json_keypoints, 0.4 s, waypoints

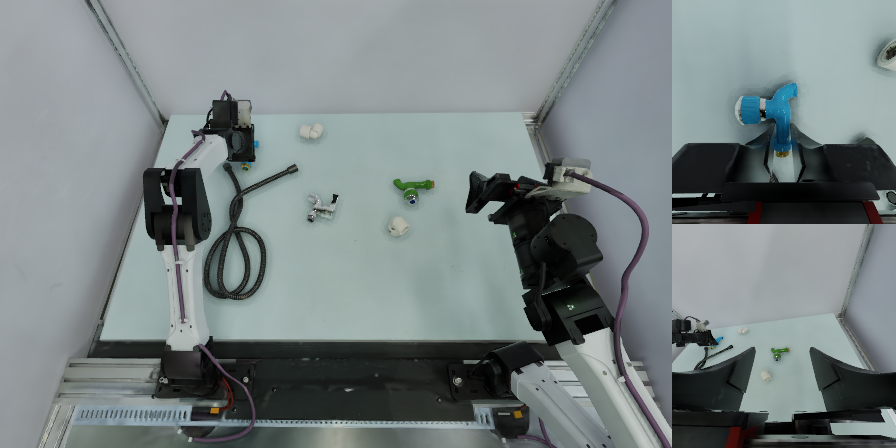R 285 -260 320, 100 2 5, 3 -98 -18, 87. L 603 289 23, 67 -3 -75, -4 -100 1, 22. Camera -124 11 853, 51 2 -86, 1 -100 -2
{"right": {"points": [165.1, -262.4, 314.2, 283.5, -207.6, 329.5, 286.4, -312.8, 310.5]}, "left": {"points": [522.8, 293.3, 112.4, 601.9, 268.4, 23.1, 603.4, 310.3, 22.7]}}

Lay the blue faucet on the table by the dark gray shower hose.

{"right": {"points": [165.1, -262.4, 314.3, 283.5, -207.5, 329.8, 286.4, -312.8, 310.7]}, "left": {"points": [524.4, 292.8, 112.9, 606.3, 280.0, 25.6, 606.8, 300.0, 25.5]}}
